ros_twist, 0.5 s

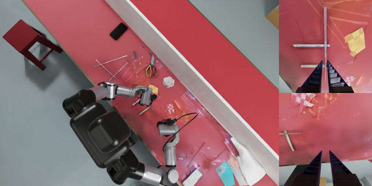R 296 -231 102, 0 0 -100, 0 -100 0, 26. L 341 22 43, 0 1 -100, 100 0 0, 17. Camera 211 -63 1498, 9 12 -99, 80 -60 0

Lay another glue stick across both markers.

right_twist: {linear: {x: 0.000, y: 0.000, z: 0.000}, angular: {x: 0.00, y: 0.00, z: 0.00}}
right_gripper: {position: 0.026}
left_twist: {linear: {x: -0.062, y: 0.257, z: 0.058}, angular: {x: 0.00, y: 0.01, z: 0.11}}
left_gripper: {position: 0.018}
